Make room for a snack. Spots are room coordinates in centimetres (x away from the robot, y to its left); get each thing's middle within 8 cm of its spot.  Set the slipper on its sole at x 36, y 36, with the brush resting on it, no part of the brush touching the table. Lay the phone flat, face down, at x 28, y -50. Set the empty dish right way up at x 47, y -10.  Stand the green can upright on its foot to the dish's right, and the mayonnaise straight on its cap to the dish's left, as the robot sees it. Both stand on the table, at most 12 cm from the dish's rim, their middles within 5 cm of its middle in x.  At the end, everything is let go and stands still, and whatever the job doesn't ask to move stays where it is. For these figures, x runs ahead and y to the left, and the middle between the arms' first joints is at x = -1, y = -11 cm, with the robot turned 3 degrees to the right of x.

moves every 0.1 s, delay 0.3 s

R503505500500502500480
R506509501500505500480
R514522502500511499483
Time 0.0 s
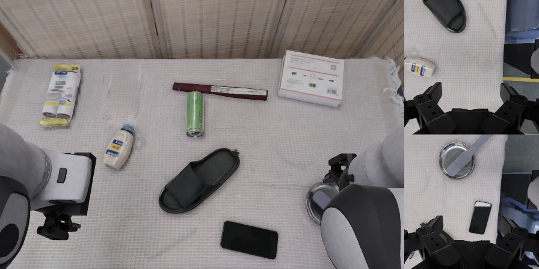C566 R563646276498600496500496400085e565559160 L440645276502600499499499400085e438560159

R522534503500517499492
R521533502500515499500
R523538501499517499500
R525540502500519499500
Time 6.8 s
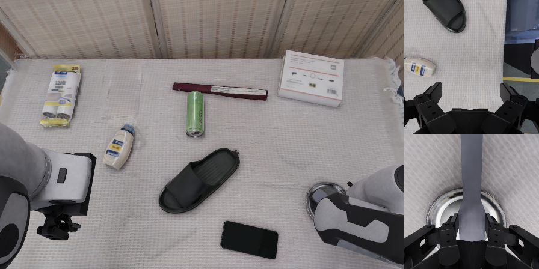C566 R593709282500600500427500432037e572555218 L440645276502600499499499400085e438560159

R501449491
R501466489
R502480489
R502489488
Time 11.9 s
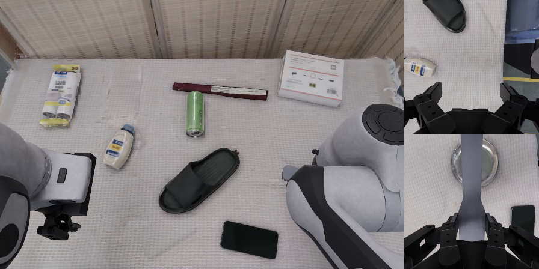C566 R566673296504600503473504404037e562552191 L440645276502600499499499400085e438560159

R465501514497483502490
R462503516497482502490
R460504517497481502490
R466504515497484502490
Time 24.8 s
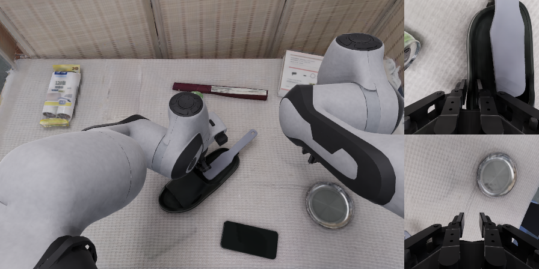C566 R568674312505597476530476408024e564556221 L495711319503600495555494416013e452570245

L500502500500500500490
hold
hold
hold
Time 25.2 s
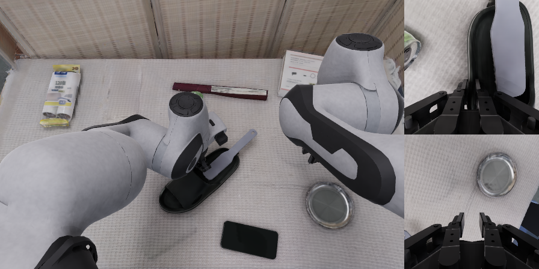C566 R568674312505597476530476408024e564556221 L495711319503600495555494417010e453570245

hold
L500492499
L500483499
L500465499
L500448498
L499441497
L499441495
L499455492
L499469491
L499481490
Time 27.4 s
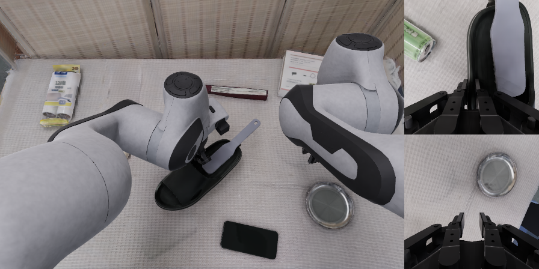C566 R568674312505597476530476408024e564556221 L495693318503600495556494417010e450563234

L501501503
L501501503
L501501503
L501501503
L501501503
L501501503
L501501503
L501501502
L501501502
L501501502
hold
L492501500500501500490
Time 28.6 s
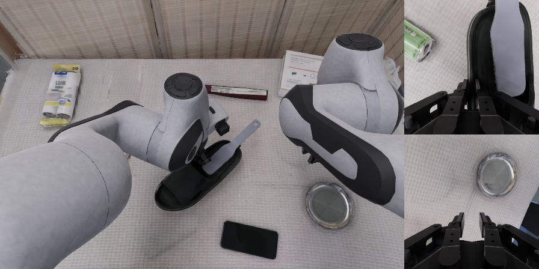C566 R568674312505597476530476408024e564556221 L495693318503600495555494417010e450563234

L484502498500502500490
L469502495500503500490
L457503491500504499490
L449502487500504499490
L459499486500503500490
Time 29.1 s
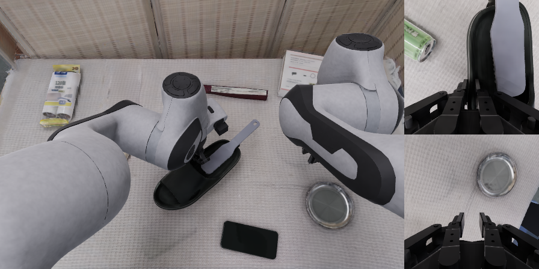C566 R568674312505597476530476408024e564556221 L493694319503600495554494416010e450563235

L459496484500504500490
L460494482501504500490
L455495481501505500490
L460495482501504501491
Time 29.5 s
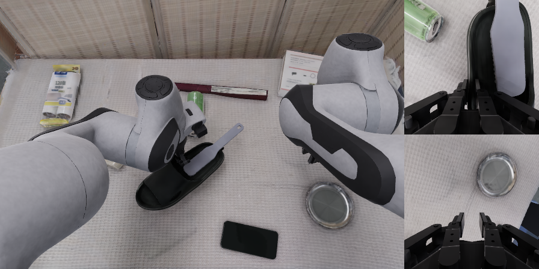C566 R568674312505597476530476408024e564556221 L481696318504600494552492415010e447562234

L458495482500504501491
L457496482500504500491
L453496482500505500491
L460496483501504500491
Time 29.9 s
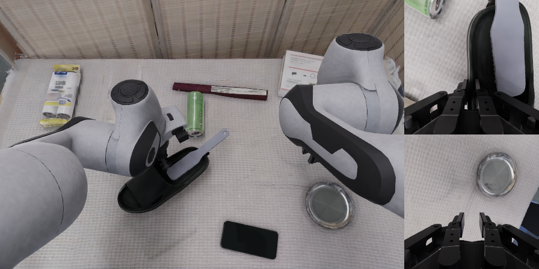C566 R568674312505597476530476408024e564556221 L470697316504600493548492413010e444560231

L459496483501504500491
L458496482501504500491
L455497481500505500491
L462497483500504500491
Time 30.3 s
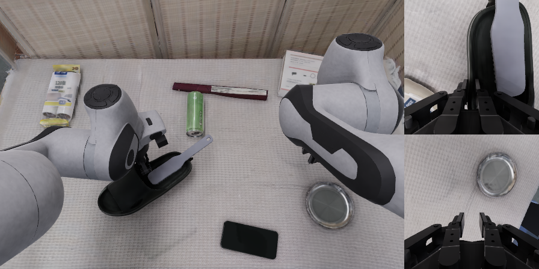C566 R568674312505597476530476408024e564556221 L457697313504600493544492411010e441559229

L461497483500504500491
L460497483500504500491
L456497482501504500491
L463496483501504500491
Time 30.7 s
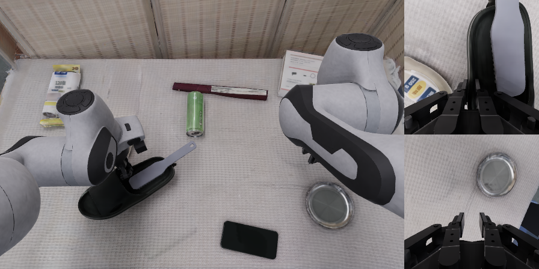C566 R568674312505597476530476408024e564556221 L445698310504600492541491409010e438558227

L462496483501504500491
L461497483500504500491
L457497482500505500491
L464497484500504500491
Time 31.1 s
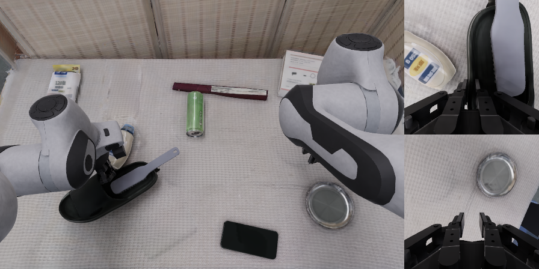C566 R568674312505597476530476408024e564556221 L432698307504600492537491408010e436558226

L463497483500504500491
L462497483500505500491
L458498483500505501491
L464498484500505501491
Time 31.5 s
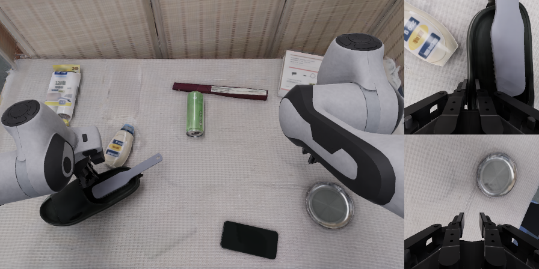C566 R568674312505597476530476408024e564556221 L420699305504600491534490406010e433557225

L463499484499505501491
L461500484499505501491
L457500484499506501491
L463501486498505501491
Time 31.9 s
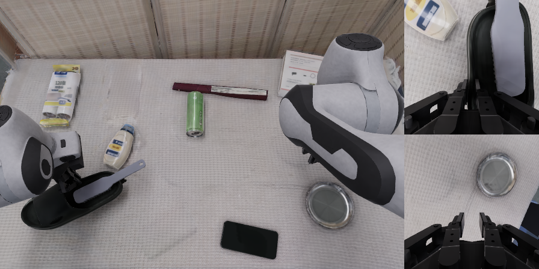C566 R568674312505597476530476408024e564556221 L408699302505600492530491405010e430557224

L461502487498505501491
L460504489498506501491
L459505490498506501491
L466505492498505501491
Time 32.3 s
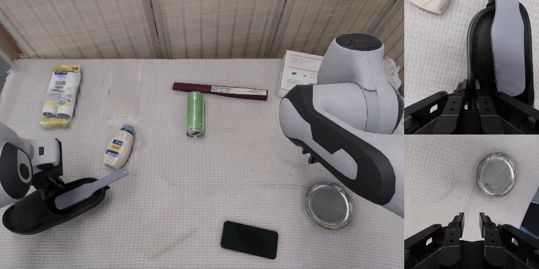C566 R568674312505597476530476408024e564556221 L397699298505600492527491404010e428558224

L474511494498504501491
L483515495498503501491
L488517497498503502491
L490517497498503502491
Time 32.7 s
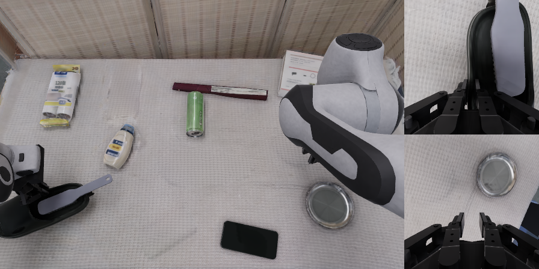C566 R568674312505597476530476408024e564556220 L386700295505600492523491403010e425559225

L491515497498503501491
L492510498
L493508498
L495508498
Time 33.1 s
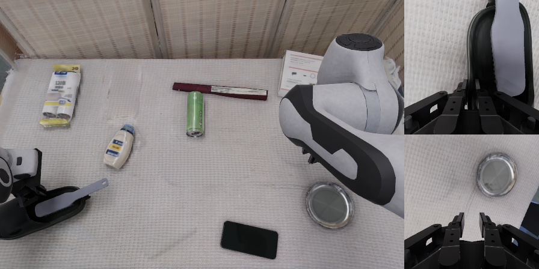C566 R568674312505597476530476408024e564556220 L383705294505599491522490403010e422560228

L496509498
L497510498
L498508498
L498506498
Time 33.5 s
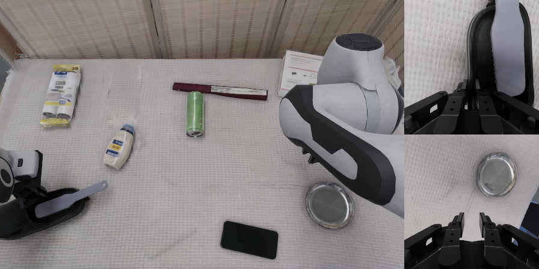C566 R568674312505597476530476408024e564556220 L382708294505599490521489403010e421562230

L498503498
L498501499
L498500499
L498500498
